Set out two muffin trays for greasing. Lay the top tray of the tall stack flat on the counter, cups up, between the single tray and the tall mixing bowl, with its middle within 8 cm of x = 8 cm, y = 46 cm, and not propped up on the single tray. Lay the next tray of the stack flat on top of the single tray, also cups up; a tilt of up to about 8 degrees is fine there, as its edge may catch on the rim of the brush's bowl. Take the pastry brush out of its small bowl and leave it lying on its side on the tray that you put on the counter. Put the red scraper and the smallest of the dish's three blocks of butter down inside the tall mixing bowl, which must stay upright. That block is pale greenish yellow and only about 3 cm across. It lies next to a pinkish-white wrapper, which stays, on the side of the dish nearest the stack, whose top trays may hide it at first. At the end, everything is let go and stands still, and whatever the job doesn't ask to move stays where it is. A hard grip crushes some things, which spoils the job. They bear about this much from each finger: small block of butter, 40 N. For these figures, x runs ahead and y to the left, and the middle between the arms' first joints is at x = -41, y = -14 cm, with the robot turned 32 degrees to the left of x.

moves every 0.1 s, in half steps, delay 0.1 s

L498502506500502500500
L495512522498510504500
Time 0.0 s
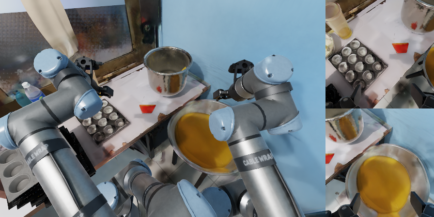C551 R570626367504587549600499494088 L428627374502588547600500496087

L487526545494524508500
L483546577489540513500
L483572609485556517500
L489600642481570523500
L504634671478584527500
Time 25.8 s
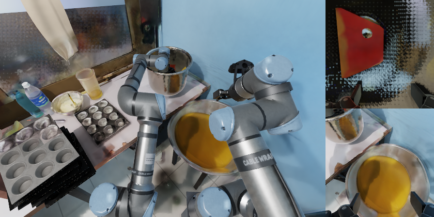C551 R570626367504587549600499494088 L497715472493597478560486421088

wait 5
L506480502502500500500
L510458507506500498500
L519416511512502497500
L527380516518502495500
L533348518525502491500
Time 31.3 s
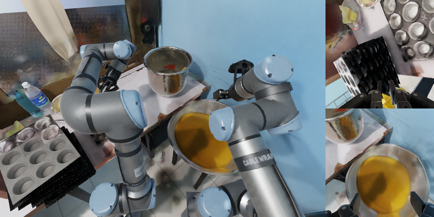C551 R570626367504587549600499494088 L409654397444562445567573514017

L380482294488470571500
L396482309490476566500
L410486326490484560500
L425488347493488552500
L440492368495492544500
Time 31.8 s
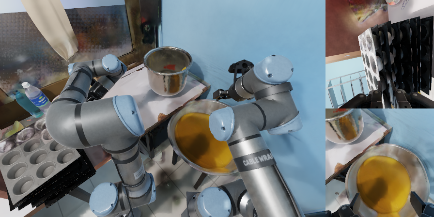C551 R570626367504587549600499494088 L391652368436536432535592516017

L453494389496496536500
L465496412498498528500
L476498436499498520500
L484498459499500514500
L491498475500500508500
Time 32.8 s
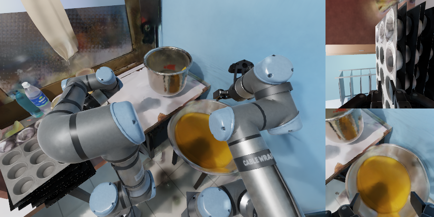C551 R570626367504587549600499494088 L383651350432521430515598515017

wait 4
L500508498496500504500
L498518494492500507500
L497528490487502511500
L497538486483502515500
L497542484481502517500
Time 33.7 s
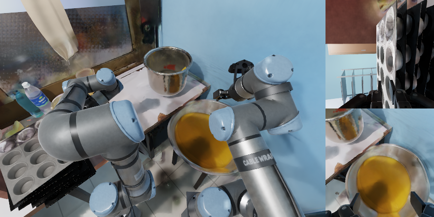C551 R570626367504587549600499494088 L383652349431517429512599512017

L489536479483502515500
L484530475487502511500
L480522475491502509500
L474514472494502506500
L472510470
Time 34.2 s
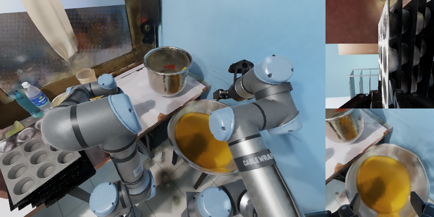C551 R570626367504587549600499494088 L381657346430507429505600505017

L476506474
L483502481498500500483
L489502489500500500483
L494500494500500500483
hold
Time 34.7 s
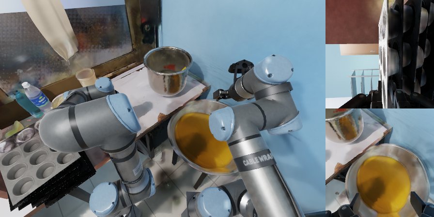C551 R570626367504587549600499494088 L378658343430505429504600504011

L498500500500500500495
hold
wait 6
L504478504
L508454506500502498498
L530426532502516494498
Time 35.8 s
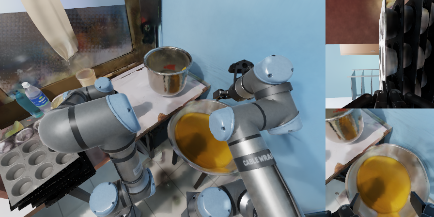C551 R570626367504587549600499494088 L378658343430505429504600504003

L551404555505528488498
L573396581507542482497
L588394598509552479498
L599394610511558477498
L579420587509546481498
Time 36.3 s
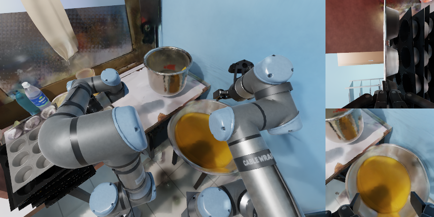C551 R570626367504587549600499494088 L386645352420512441511599505003

L583420589509546481498
L583422589509548481498
L588416598509554479498
L592414602509560479498
L592414602507562478498
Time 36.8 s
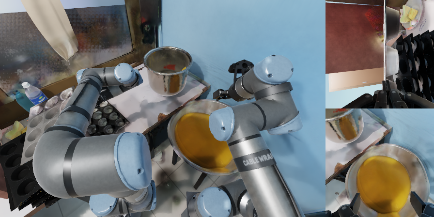C551 R570626367504587549600499494088 L397634365411523461522597505003

L586418593507564480498
L581424587505566482498
L572434575503566484498
L564440566503568486498
L555448555501568488498
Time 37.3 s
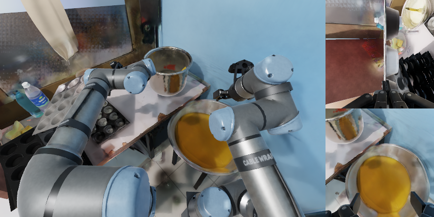C551 R570626367504587549600499494088 L411622381406535496535594499003

L549454547501568490498
L540464535498570492498
L532470528498570494498
L527476520498570496498
L523480515498570498498
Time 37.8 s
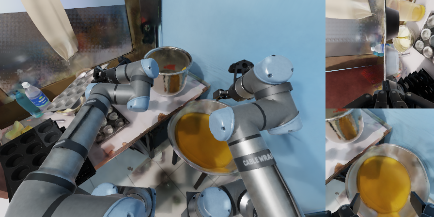C551 R570626367504587549600499494088 L418616388413541528538591485003

L521482513498570500498
L519482513498570500498
L519484513498570500498
L519484511498568500498
L521484511498568500498
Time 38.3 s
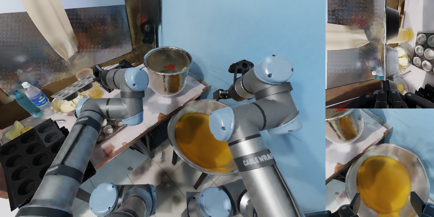C551 R570626367504587549600499494088 L421614390429544556532590471003

L521484511498568498498
L521484509498568498498
L521484509498570498498
L523486509498570498498
L524486507496570498498
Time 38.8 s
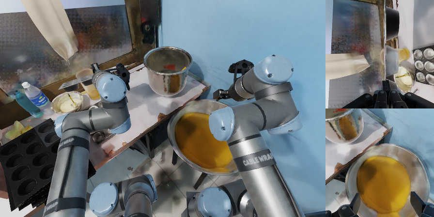C551 R570626367504587549600499494088 L424612392454546576521589459003

L524486507498568498498
L524486507498568498498
L524486507498568498498
L524484507498568498498
L524480507500568496498
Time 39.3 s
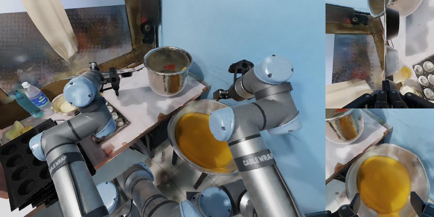C551 R570626367504587549600499494088 L427611394484549586506587452003

L522480507500566496498
L520482505500558496498
L516482505500548496498
L510486503500534498498
L506490502502520498498
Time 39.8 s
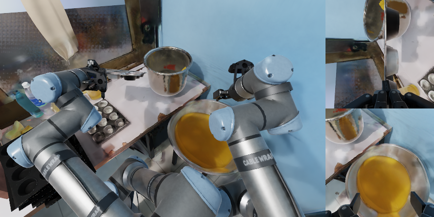C551 R570626367504587549600499494088 L430609395513550586492587451003

L504494500502512500498
L502496500
hold
hold
hold
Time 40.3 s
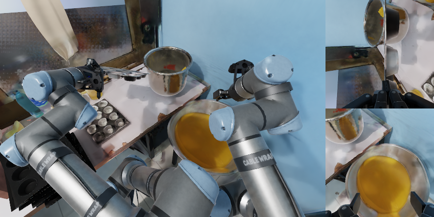C551 R570626367504587549600499494088 L430608395519550585489587452003

hold
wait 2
L498502504
L493506514498504500498
L484512527496512500498
L473520546494522500498
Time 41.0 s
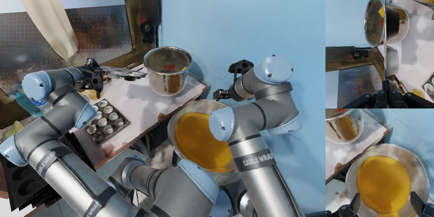C551 R570626367504587549600499494088 L430608396520549585488587452003

L462532566494530500498
L455546587494540500498
L445564607494548498498
L440584625496554498498
L439606641498558496498
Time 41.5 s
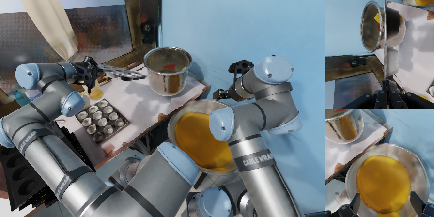C551 R570626367504587549600499494088 L424613406533552579480585452003

L441630653500562494498
L446656663504564492498
L452682667507564488498
L468648628507548490498
L476666627509546489498
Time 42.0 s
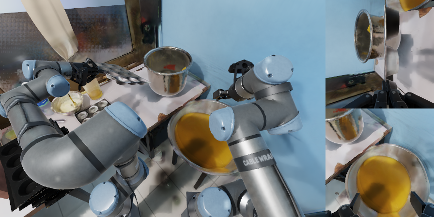C551 R570626367504587549600499494088 L415633429558550564469586461003

L486684623511544487498
L494710628513546485498
L500672600511536487498
L508686595513534487498
L517692587513532485498
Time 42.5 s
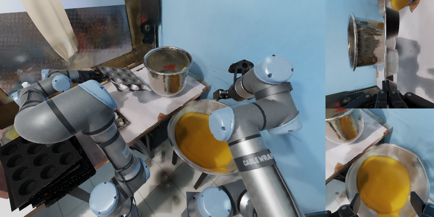C551 R570626367504587549600499494088 L413659447574543551467590473003

L525704582513530485498
L529706576513528485498
L532692562513524487498
L531664548511520489498
L526624534509514491498
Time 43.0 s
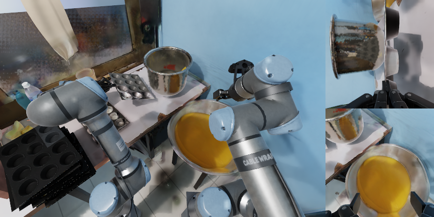C551 R570626367504587549600499494088 L415688459584534542470594484003

L519582519504508494498
L513548511502504496498
L508526504
L506512502
L504506500
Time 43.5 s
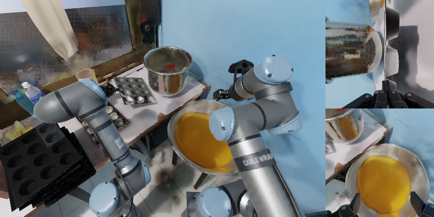C551 R570626367504587549600499494088 L418700462587530539473595488003

L504504500
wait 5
L502508508
L503518514
L505526522
L505522522
L499528516500500504518
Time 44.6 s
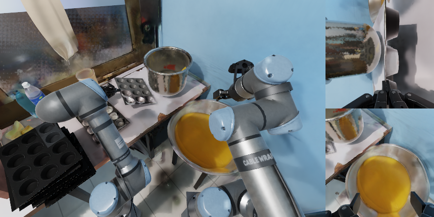C551 R570626367504587549600499494088 L419702463587530539473595488003

L494534508498500508518
L488540501495500512518
L488536499495502512518
L486540495489500521506
L486542495486500531500
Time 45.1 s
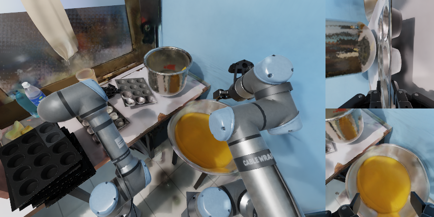C551 R570626367504587549600499494088 L418707465586534539469594487020

L486538495486500531500
L486536495486500531500
L486536495488500529500
L486540495488500527500
L484542495488500525500
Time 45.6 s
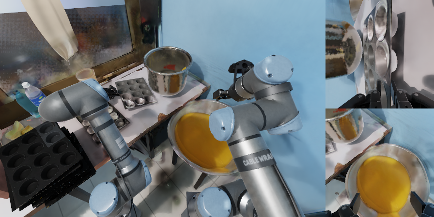C551 R570626367504587549600499494088 L417713464581547536457588481020

L484544495490500525500
L484540495491500523500
L473514488493500518500
L461486484495500512500
L460446465496508508500
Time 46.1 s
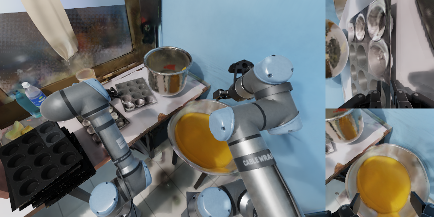C551 R570626367504587549600499494088 L414719463574559533446581476020

L459412449494516508500
L459394417491530509500
L459386389487542513500
L456384365485552515500
L465408390489542511500
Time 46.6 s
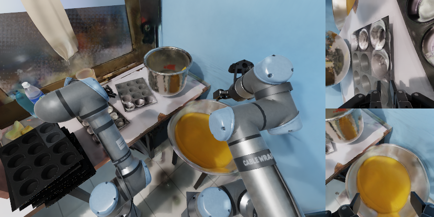C551 R570626367504587549600499494088 L409710456574563525441578478020

L463408382487546513500
L462406375487548513500
L458400363485554515500
L455392351483560515500
L463414382487546513500
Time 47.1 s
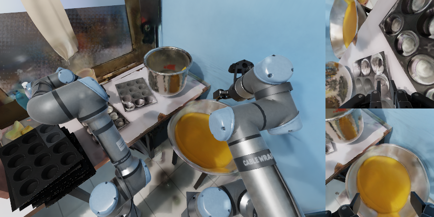C551 R570626367504587549600499494088 L403695435572570499431571489020

L461410379487548513500
L460408375485550513500
L456400363485554515500
L453392351483560515500
L463414384487546513500
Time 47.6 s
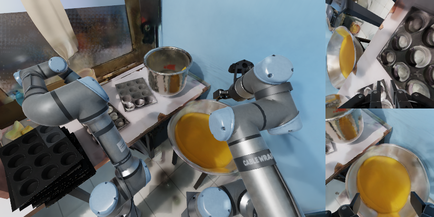C551 R570626367504587549600499494088 L398682416563573475425566504020

L461412379485548513500
L461410377485548513500
L458402367485552515500
L461408377487550513500
L465418392487544513500
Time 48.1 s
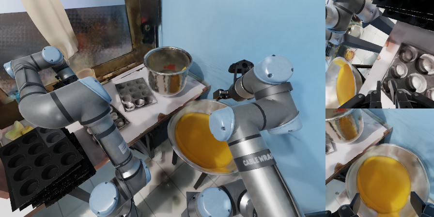C551 R570626367504587549600499494088 L392669397549574454424562518020

L475442422491532509500
L483462451494520506500
L490478471496512504500
L495488486
L496492492
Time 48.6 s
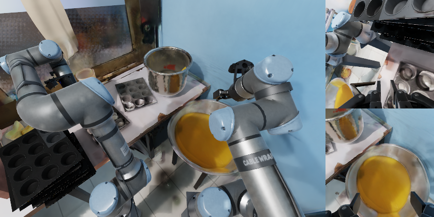C551 R570626367504587549600499494088 L388661386538574444425560528020

L498494496
L498496498
hold
hold
hold
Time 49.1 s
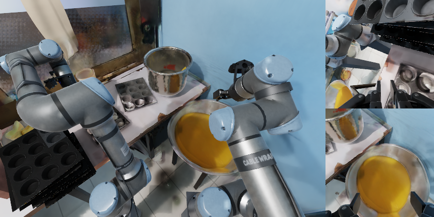C551 R570626367504587549600499494088 L388660385537574443425559528020

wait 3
L502502494500502498500
L505504476496514498500
L509508448488534493500
L513510419479556491500
L513510391471578484500
L508508370461598480500
L498502362454612473500
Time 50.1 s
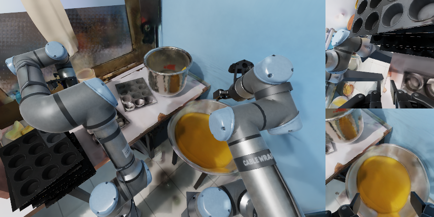C551 R570626367504587549600499494088 L389661377526568432434564539020

L488494363446622467500
L478488374438628462500
L471484392432628460500
L467482414430624460500
L466484436430614462500
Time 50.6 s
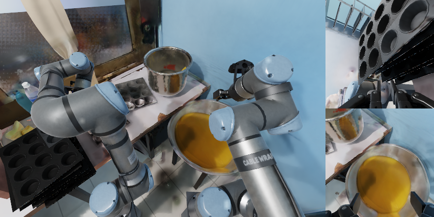C551 R570626367504587549600499494088 L388660359490548413470582548020

L469486458436600464500
L476490474444582470500
L483494487457560477500
L488496493471540486500
L494498498482522493500
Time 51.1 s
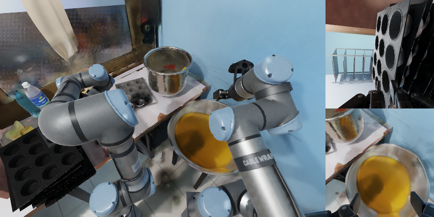C551 R570626367504587549600499494088 L383658351448524418508597523020

L496500498490512495500
L498500498496506498500
hold
hold
hold
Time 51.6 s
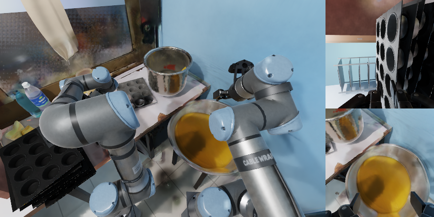C551 R570626367504587549600499494088 L383658350443521421513598517020

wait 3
L500510496496500504500
L500520492492500507500
L501530486485502511500
L499536482481504513500
L499540480479504515500
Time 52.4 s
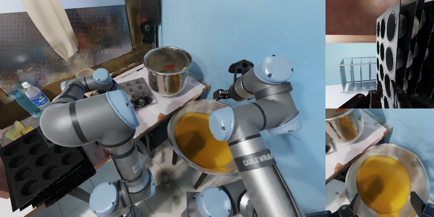C551 R570626367504587549600499494088 L383659349442517420510598514020

L499532484483504511500
L491526479487502509500
L486520475490502507500
L484516473492502505500
L478512469494500504500
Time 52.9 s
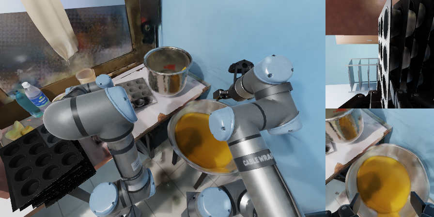C551 R570626367504587549600499494088 L382664346440508420504600506020

L474508464
L478506471
L483502479498500500480
L491500487500500500480
L494500494500500500480
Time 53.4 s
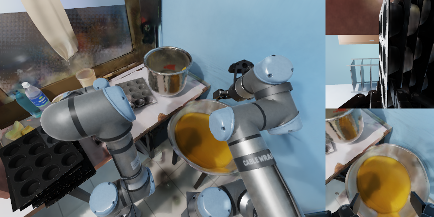C551 R570626367504587549600499494088 L379665342440505420503600504020

L496500496
L498500498500500500493
hold
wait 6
L504476504500502500498
L508454506
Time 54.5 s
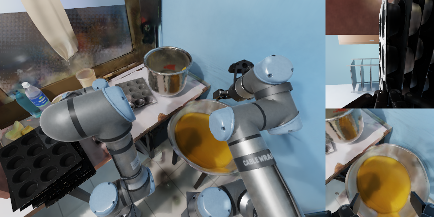C551 R570626367504587549600499494088 L378665341440505420503600504002

L530424530500516500498
L551402549500530500498
L569392578500538500498
L582388601502544498498
L576390625502534498498
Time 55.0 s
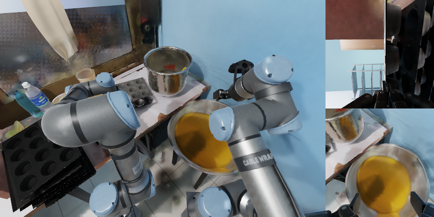C551 R570626367504587549600499494088 L383654347432505427504600504002

L558416602502522498498
L547418611502512498498
L541420619502502496498
L536412636
L535406646502494496498
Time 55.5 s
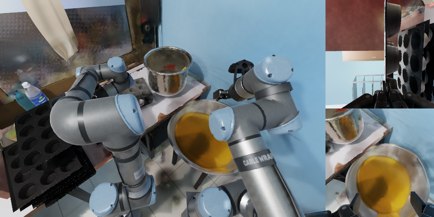C551 R570626367504587549600499494088 L392640364424507435505600505002

L535404652502492496498
L527428616502494496498
L522440598502494496498
L519450579
L513466557
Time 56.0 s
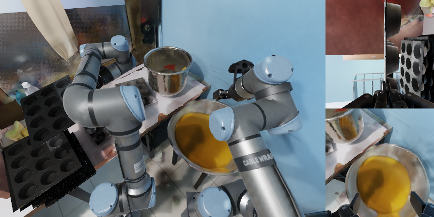C551 R570626367504587549600499494088 L396628383427509433507600506002

L510478539
L505488522
L503494510
L502498506
hold
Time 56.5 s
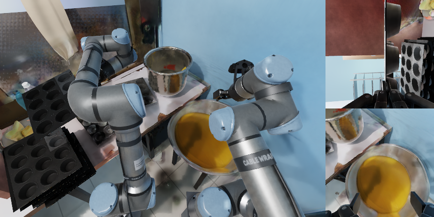C551 R570626367504587549600499494088 L398624389427510432507599507002

hold
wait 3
L501512510500498500498
L504546540502494498498
L509596583504488496498
L514658629506482492498
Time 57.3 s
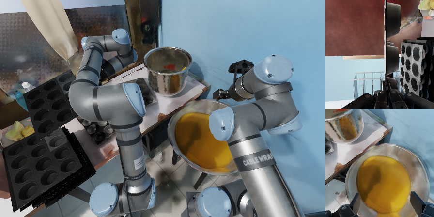C551 R570626367504587549600499494088 L398626391428510431508599507002

L524722664509476491498
L520692635507480490498
L527730640507478490498
L522674598504484492498
L528710602507482490498
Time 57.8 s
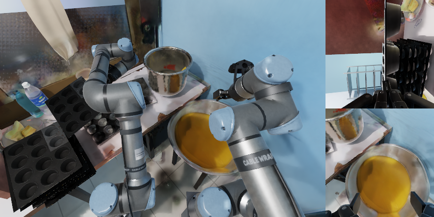C551 R570626367504587549600499494088 L401653411436515425511599511003

L532732598507480490498
L525690578506484492498
L526688568506486492498
L521650549504488494498
L516608533502492496498
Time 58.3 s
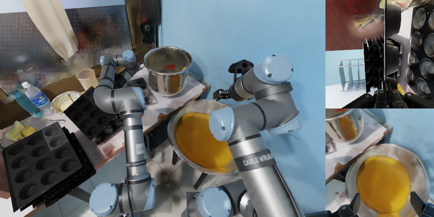C551 R570626367504587549600499494088 L405683424444520420514598515003

L511568521502494496498
L507538512
L504518506
L502508504
hold
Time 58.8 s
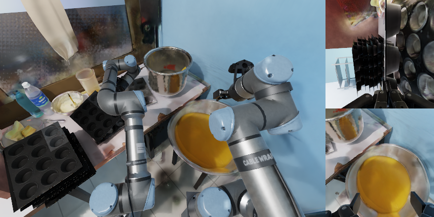C551 R570626367504587549600499494088 L406694428446522419516597516003

hold
hold
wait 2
L502510500
L506522502
L508534502
